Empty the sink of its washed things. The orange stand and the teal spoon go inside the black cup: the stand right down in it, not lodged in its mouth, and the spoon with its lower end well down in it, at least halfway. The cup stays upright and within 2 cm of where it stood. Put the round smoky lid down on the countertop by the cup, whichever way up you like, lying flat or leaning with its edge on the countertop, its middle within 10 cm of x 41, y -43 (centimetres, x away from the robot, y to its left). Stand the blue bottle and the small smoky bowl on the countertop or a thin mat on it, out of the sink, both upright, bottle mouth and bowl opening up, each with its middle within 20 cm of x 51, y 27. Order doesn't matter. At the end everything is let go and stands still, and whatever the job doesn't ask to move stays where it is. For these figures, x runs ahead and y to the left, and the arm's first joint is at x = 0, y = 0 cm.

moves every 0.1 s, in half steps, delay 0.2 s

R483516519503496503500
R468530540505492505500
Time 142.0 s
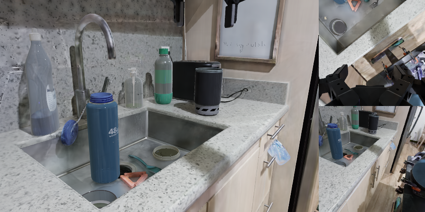C515 R520492353501600497598500520085

R435556578517476518500
R406580609530460531500
R380594635543444544500
R364604652554430553500
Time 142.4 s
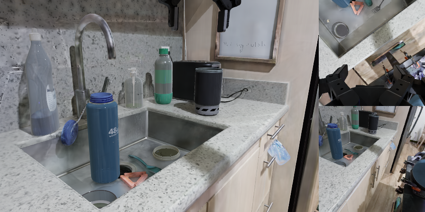C515 R515495359496600502597503526085

R354604659564422559500
R348604663572416563500
R343602660578414563500
R340600657582414564500
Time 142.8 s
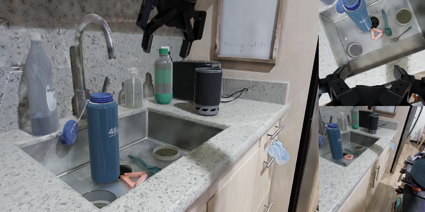C515 R498507378470593520583515554085

R343598644581420560500
R344598633578424555500
R363590605560442543500
R383584578544458529500
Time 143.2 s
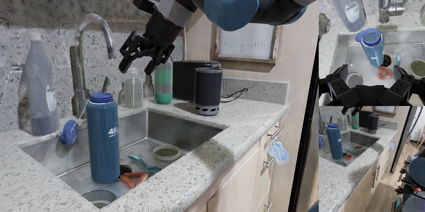C515 R478518398439573532556511582085

R420564547526476518500
R451544526513486509500
R472526512505494505500
R487514506
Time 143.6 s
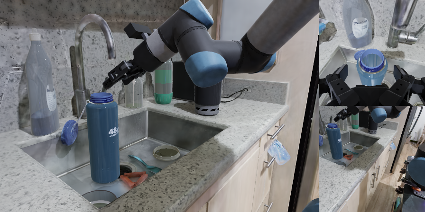C515 R465527407426559532540501592085

R494508502
R496506499
R498504499
hold
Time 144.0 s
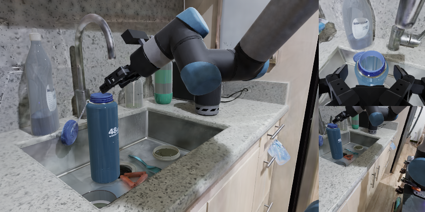C515 R464528408425558532539500592085

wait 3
R486510508
R469522517
R455532525
R445540528
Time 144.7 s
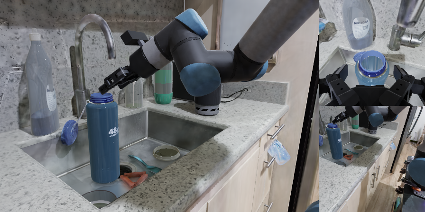C515 R463529408425558531539501592085

R451538524
R456534521
R471524514
R482514509
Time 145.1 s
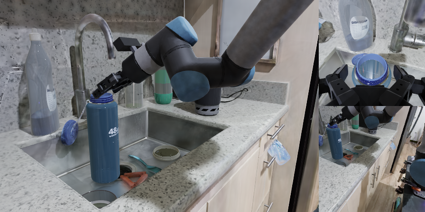C515 R457534411425558531539501592085

R491508507
R497504503
R499502502
hold
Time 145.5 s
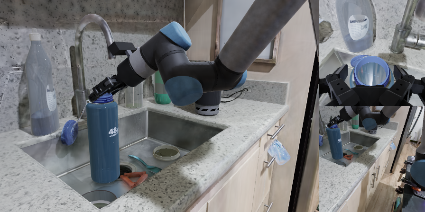C515 R454536412424558531539501592085

hold
R501500502502500499460
R501498502502500499460
R500498500500500500460
hold
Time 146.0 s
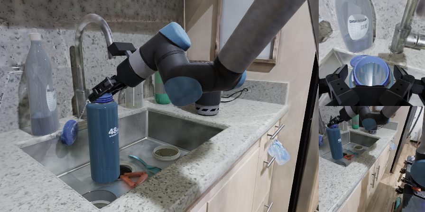C515 R454536412425558532539500592085

R500500500500500500460
R500500500500500500460
R500500500500500500460
R498482499500500500460
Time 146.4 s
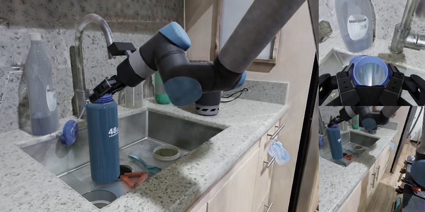C515 R454536412425558532539500592062

R495462497
R505440467500502500490
R516422439500506500490
R527398397500508500490
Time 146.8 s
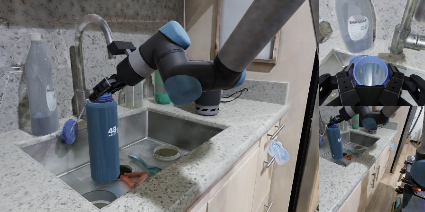C515 R454534412425558532539500592062

R536380363500510500490
R538364338500508500490
R536354324500506500490
R531352313
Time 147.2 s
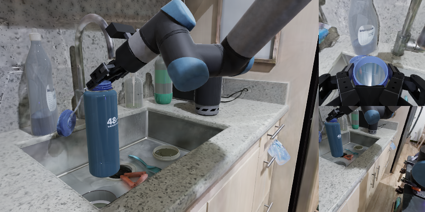C515 R457521399426558534542500591062

R527354308
R520364297
R517372292
R507392282500498500490
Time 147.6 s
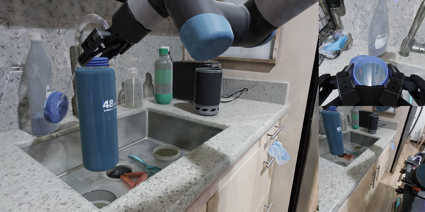C515 R460503377426558535543500590062

R501410273
R493438267501494502490
R486458263501494502490
R484484280501492502490
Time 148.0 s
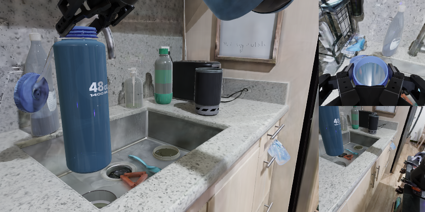C515 R460491351426558535543500590062

R483506299501492502490
R488524347
R492538390
R496542433
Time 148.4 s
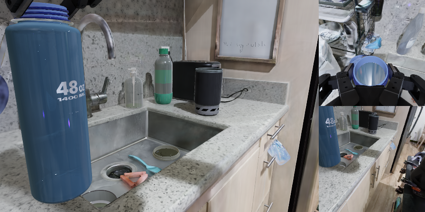C515 R458489325425558532540500592062

R498542463
R499532482
R500522492
R501512496500500500523
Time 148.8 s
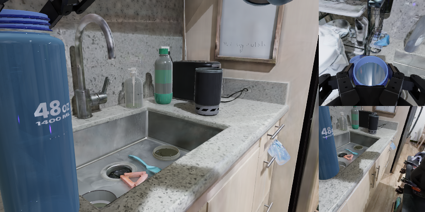C515 R457494317424557532539500592062

R501508498500500500523
R500504500500500500523
R500502500500500500523
R500500500500500500519
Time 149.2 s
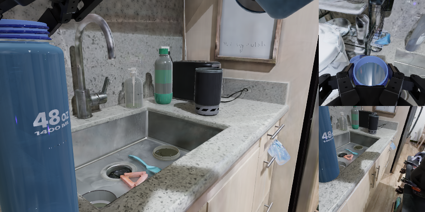C515 R457495317424557532539500592066

hold
hold
hold
hold
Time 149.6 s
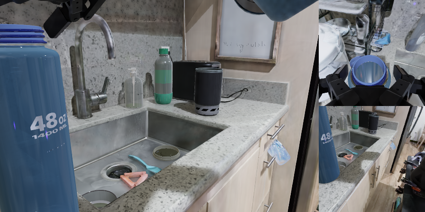C515 R457495317424557532539500592085

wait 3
R517484493
R536472486
R559470490499500496500
R581476494496498493500
R607514526493496483460
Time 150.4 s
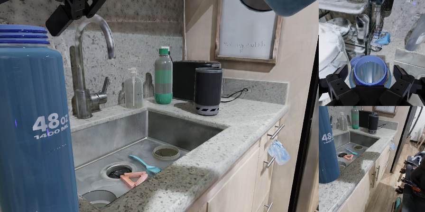C515 R460494316424557532539500592085

R626550556491492476460
R621596591487492468460
R610630617485492463490
R581658633483494461467
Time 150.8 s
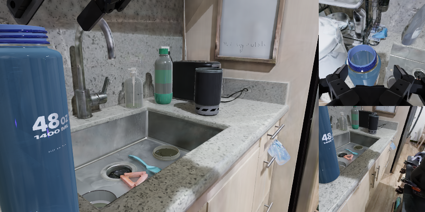C515 R472496320429564529537499593071

R556674642481496462481
R528686644479498462493
R507692645478500465493
R490698642478502465500
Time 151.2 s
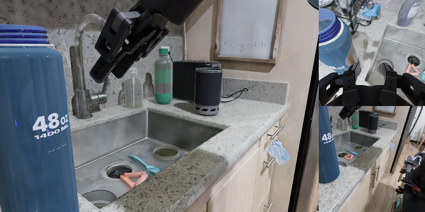C515 R481514336440577523535500594038

R479702639478502465500
R469704635478502467500
R462706633480504466500
R457708628481504468500
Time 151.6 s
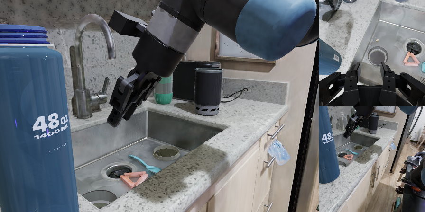C515 R480538353452587515536503593038

R452710624481504470500
R449702601485504475500
R450692580489502482500
R457660554492502488500
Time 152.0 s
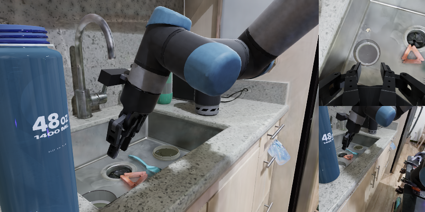C515 R474562368464593508538506592038

R462632534496500493500
R474590520
R482556511
R491530505
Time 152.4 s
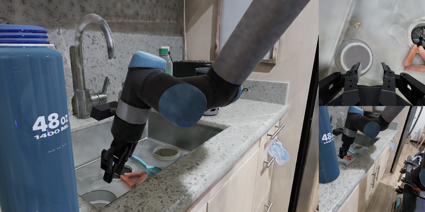C515 R469581374469595505539507592038

R495514504
R496506501
R498504501
hold
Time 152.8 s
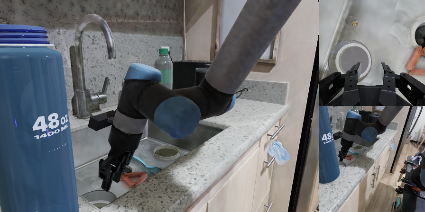C515 R468584375469595505538507592038

hold
hold
hold
hold
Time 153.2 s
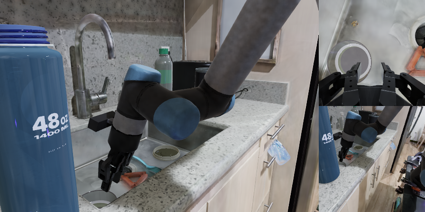C515 R468585375469595505538507592038

R492524500
R482548501
R480556502
R478556502
R484542502
R490528501
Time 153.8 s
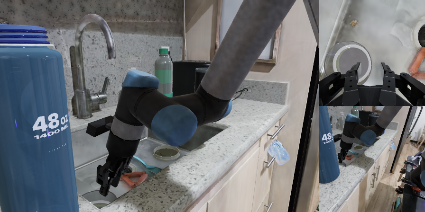C515 R466590375469595505538507592038

R494516502
R498508501
hold
hold
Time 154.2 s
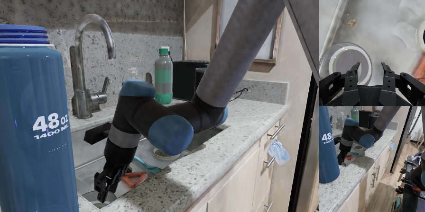C515 R465593375469595505538507592038

hold
hold
R500498500500500500462
R500498500500500500462
R500498500500500500462
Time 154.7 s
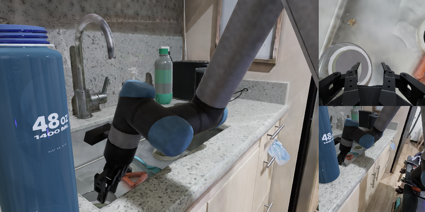C515 R465593375469595505538507592038

hold
R500498500500500500476
R500498500500500500490
R500498500500500500494
